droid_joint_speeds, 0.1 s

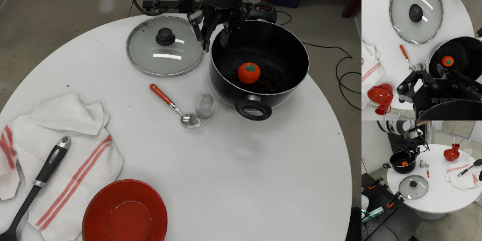R joints 2 22 2 -135 -4 158 -13, 514 42 158, 1 0 -100, -35 94 -1, 42. Camera 903 -43 549, -45 1 -89, 2 100 0

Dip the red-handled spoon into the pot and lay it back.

[-0.49, 0.31, 0.07, 0.29, -0.07, 0.02, -0.92, 0.53]
